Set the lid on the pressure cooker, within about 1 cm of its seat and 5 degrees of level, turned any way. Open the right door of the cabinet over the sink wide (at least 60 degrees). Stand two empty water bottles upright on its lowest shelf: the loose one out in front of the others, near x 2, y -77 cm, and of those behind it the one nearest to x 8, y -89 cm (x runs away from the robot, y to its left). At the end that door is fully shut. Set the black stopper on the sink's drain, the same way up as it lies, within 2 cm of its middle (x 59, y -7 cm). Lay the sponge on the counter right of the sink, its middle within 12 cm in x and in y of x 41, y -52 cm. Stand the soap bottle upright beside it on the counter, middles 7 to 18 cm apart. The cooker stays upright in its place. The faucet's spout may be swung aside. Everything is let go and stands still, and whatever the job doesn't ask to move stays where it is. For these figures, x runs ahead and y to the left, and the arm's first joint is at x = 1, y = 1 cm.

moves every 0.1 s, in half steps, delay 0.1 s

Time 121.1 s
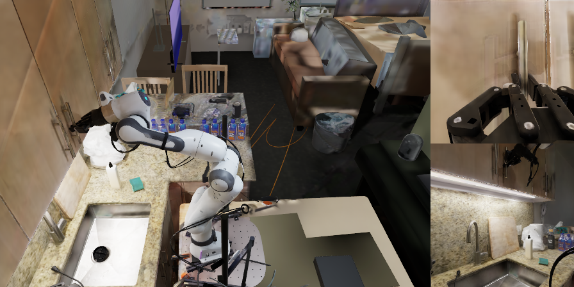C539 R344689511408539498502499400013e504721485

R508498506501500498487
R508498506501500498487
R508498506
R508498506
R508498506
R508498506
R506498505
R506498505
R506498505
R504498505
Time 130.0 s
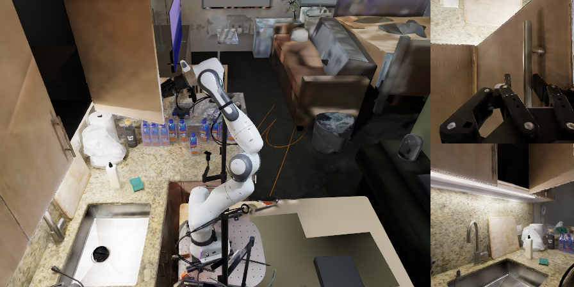C539 R420688580409539487514500401032e528737507

hold
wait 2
R531500506
R559500512
R564500511
R579500524498512499500
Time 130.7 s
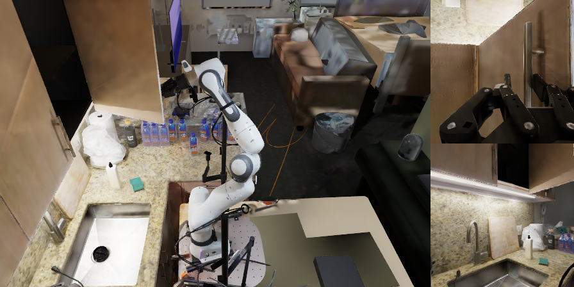C539 R422688580409539488513500401032e529738507

R584498538498522496500
R578498543498526493500
R569494551498536493500
R558490559497544490500
R552488567497550490500
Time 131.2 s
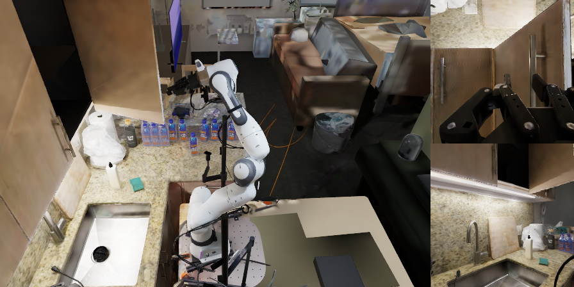C539 R437687587408538501498499400032e532739501

R548488573497556490500
R545492576497558490500
R543496580497560490500
R543504580496560489500
R546510579496560489500
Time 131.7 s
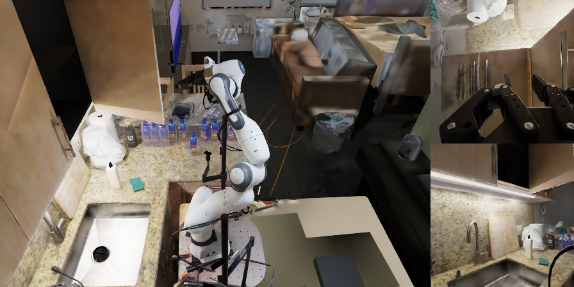C539 R447684598414540531466499406032e530736491

R547520580494560491500
R549528579494560491500
R550538577493560492500
R551546576492560491500
R549554574490560493500
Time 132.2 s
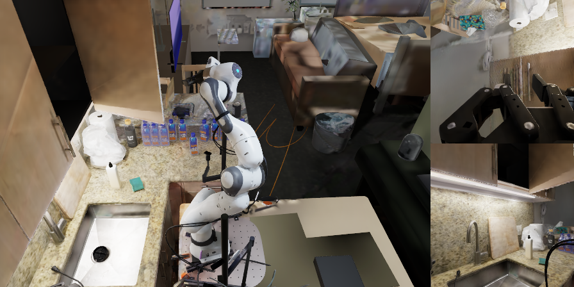C539 R456686610431543558435498424032e523732480

R551560573490560493500
R551566573489560494500
R552572571489560494500
R554578568488562496500
R555582566490562497500
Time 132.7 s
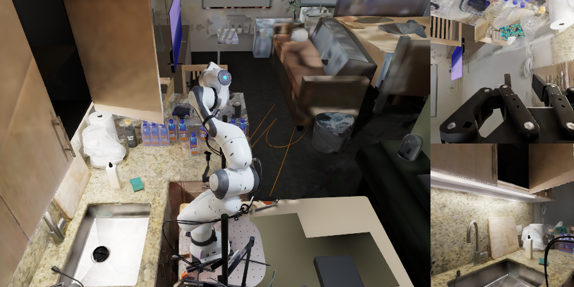C539 R464695621457548576412497452032e512727472

R555588564490562497500
R555592564490560497500
R556596562488560499500
R557596560488560499500
R550572547491546498500
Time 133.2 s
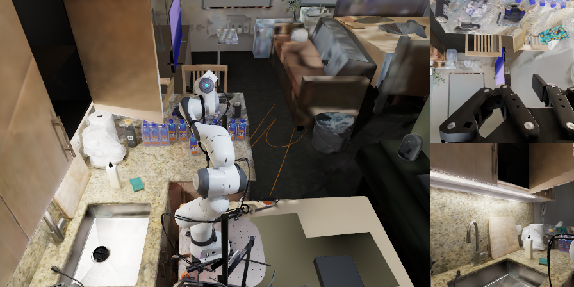C539 R470709630486552584401497486032e498723468

R547572548491544498500
R548576546493544500500
R544568541493540500500
R542578544493540500500
R541584546494540501500
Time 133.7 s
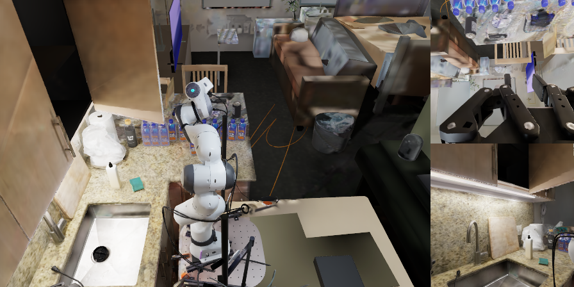C539 R474722636508555583401498511032e486719471

R541586546494540501500
R538594546496540499521
R535596546497538500521
R532600547497538500518
R530580540499530502511
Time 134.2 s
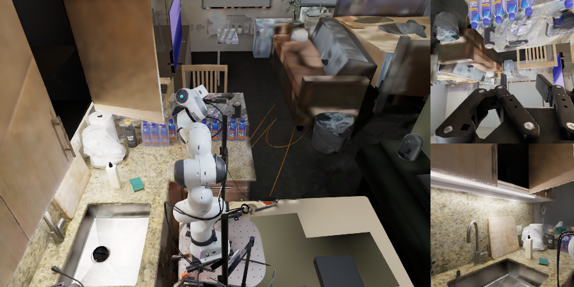C539 R476737643526556578405499532046e478717477

R527580538500526500500
R522580537500524500500
R518590536501524498500
R519576532500520500500
R514580531503518500500
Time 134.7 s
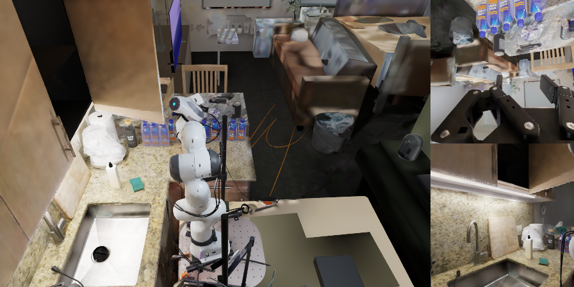C539 R475752648537555575410500544053e473716484

R512580531504516498500
R507588530504516498500
R508576526503514500500
R505576526503512500500
R502576527507510498500
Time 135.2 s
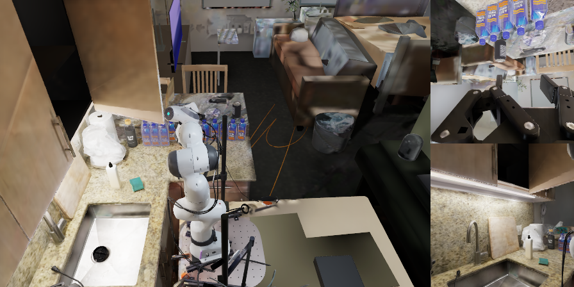C539 R470766651542552574413500549053e471716491

R498582526508508496500
R503570522505508496500
R500572523504508498500
R501572526505508496500
R497578528508508496500
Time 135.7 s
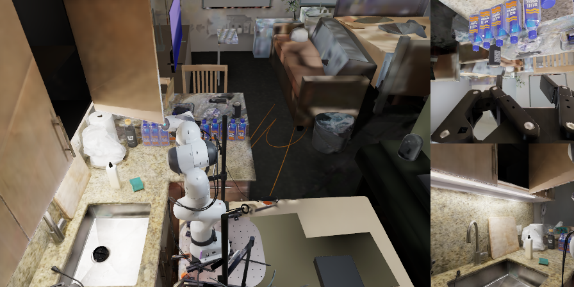C539 R464779654542548577412500548053e470716498

R505568524506508495500
R502570524506510495500
R501570526508510493500
R494576528510510493500
R498564526509510494500
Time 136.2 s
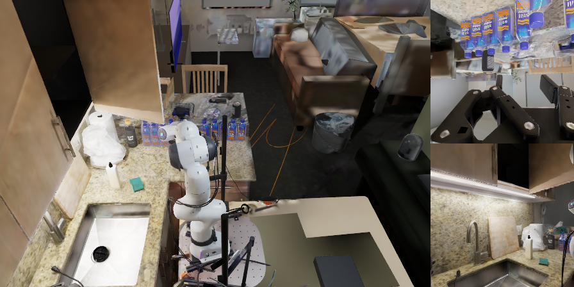C539 R457793656541544580411499546053e469717506

R497566528509510494500
R496564529510508493500
R496562532510508493500
R496560532510508493500
R506540532508510493500
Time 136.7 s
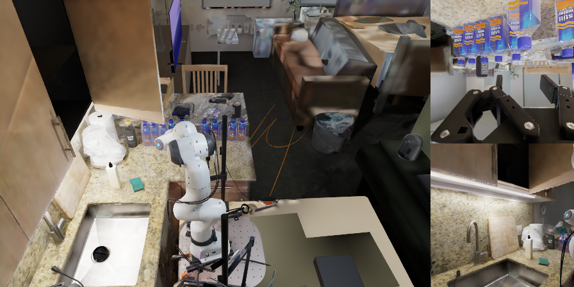C539 R451807657541539582411500545053e468719515

R509530532508510493500
R513522532509510494500
R514520531509510494500
R516520529508510496500
R516518529506510495500
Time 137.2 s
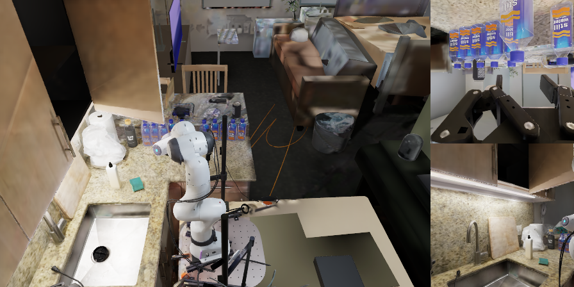C539 R447814659541537583411500545053e467721521

R517514528506510495500
R517512528506510495500
R518512526506508495500
R519510524506508495500
R524506525506510495500
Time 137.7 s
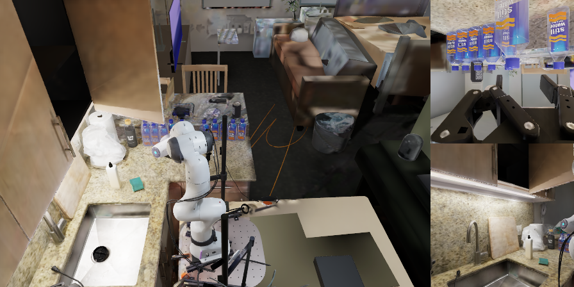C539 R445817660541536584410500544053e466723524

R526502522505510496500
R526498522505510496500
R529496522505510496500
R529494522505510496500
R529494522505510496500
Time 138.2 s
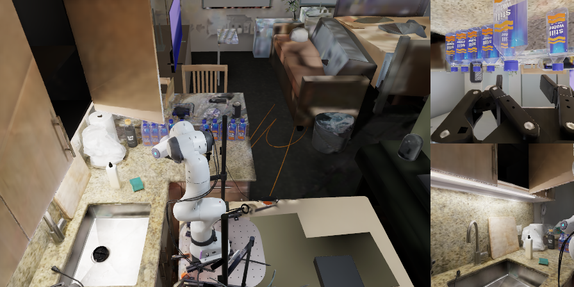C539 R445818660542535584410499545053e466723526

R524498518504508495500
R518502513502506497500
R511504508
R505502504
hold
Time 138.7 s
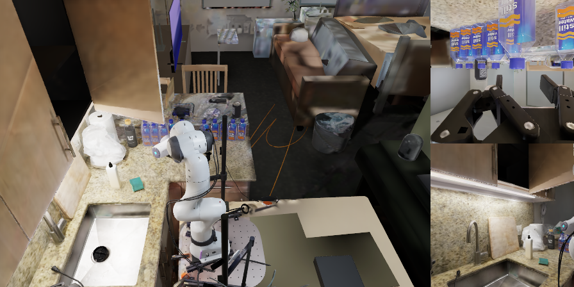C539 R448818663546533583412500548053e466724528

R498496499
R498496496
R500496497
R501496496
R502496497
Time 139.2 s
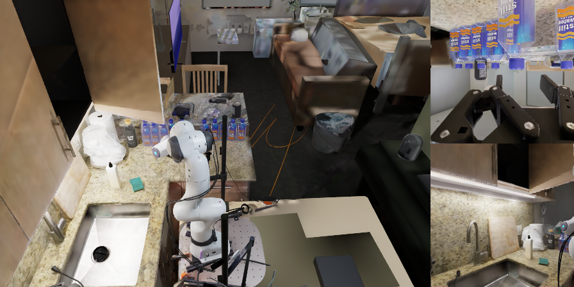C539 R448818663546533583412500548053e465725529

R502496497
R513506520
R522516544
R529524564
R528534573
R518540566
R513540560496498505500
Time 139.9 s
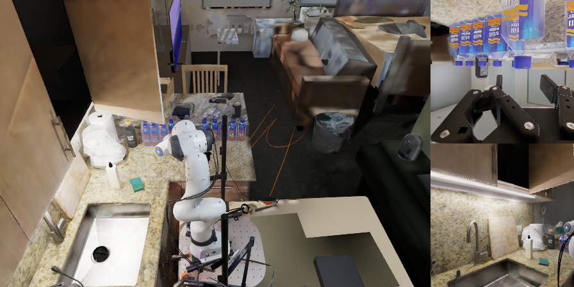C539 R453818669547530583413501549053e466727532

R509536552495496506500
R509530544495496506500
R505524534495496506500
R506522529495496506500
R504520525496496505500
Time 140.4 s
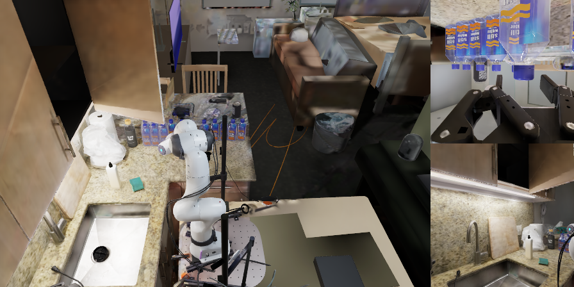C539 R456822676547530583413501549053e466730538

R505520526496496505500
R505522526496498505500
R507524528495498506500
R506524525495496506500
R503522520494496505500
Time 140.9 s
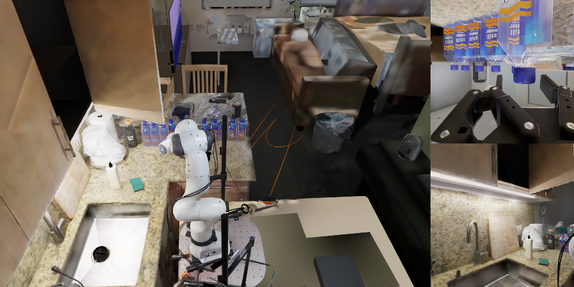C539 R457823679548530583413501550053e467732540

R502518514495496504500
R499516512495496504500
R498514509495496504500
R498514509495496504460
R501512508495498504460
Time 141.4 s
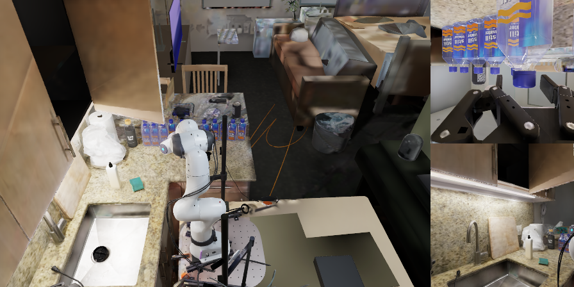C539 R457824680547531583413501549052e467733541

R501510506496498502460
R499506504497498500460
R496502502498498499466
R496502499500500500470
R497502498500500500471
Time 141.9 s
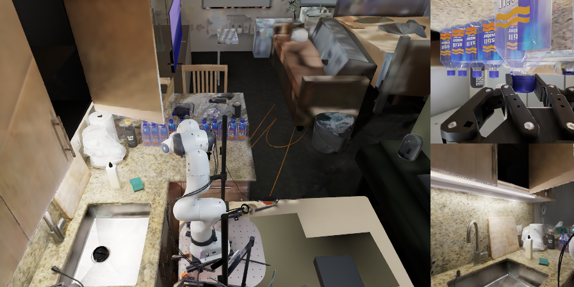C539 R458825682545533583412500548030e468733542

R497502498500500500471
hold
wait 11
R497476490
R493450482
R478430453
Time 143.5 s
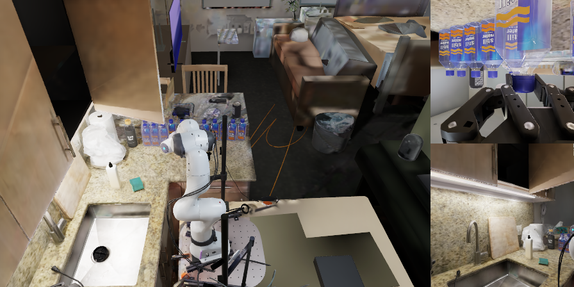C539 R457825682545533583412500547029e468733542

R465410424
R461406401500498500490
R464410388501496498490
R469418384501494498490
R483436402
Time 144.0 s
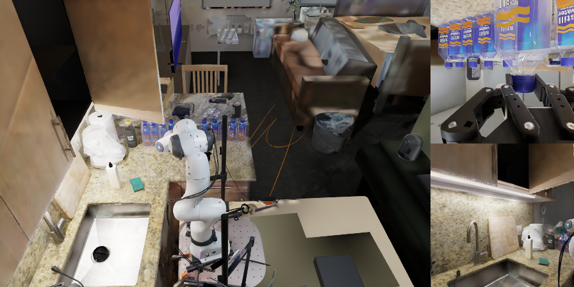C539 R449815672542533584411500545029e467727532

R486442405500492500490
R485442404500486500490
R481440398499482502490
R484442411500484503490
R481438408502480501490
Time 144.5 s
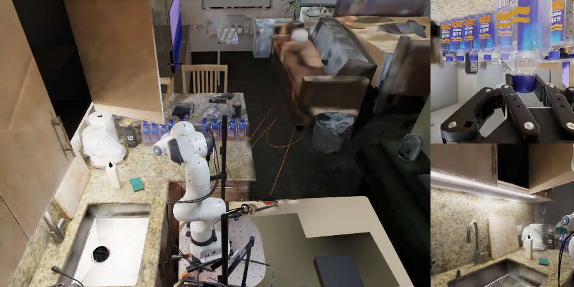C539 R445809658537534587408501539029e467720518

R479436404503478500490
R475436399503474502490
R482442414503480502490
R479438412505480504490
R474436411505482504490
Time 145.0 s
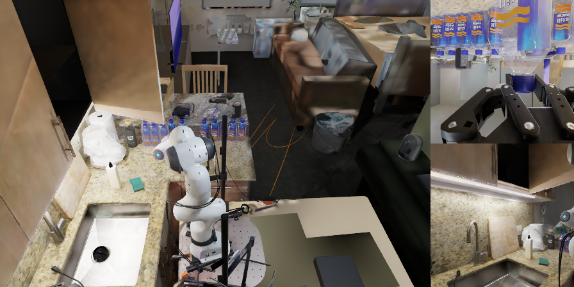C539 R440802645526534590404503526029e468716501

R466434405504478505490
R473440420504482505490
R471436418504482505490
R468436419503482502490
R459432414503482502490
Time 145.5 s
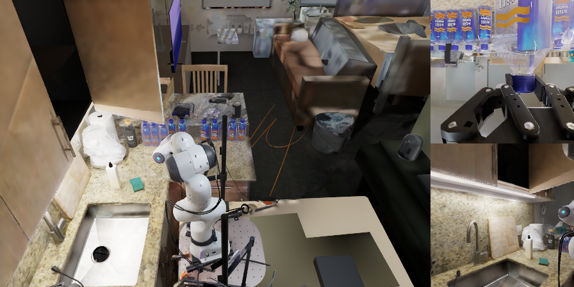C539 R433795633515534593401502515029e469716486

R466440425502486504490
R463438425502486504490
R460438423501486506490
R451434418501486506490
R460442430501488506490e540522423
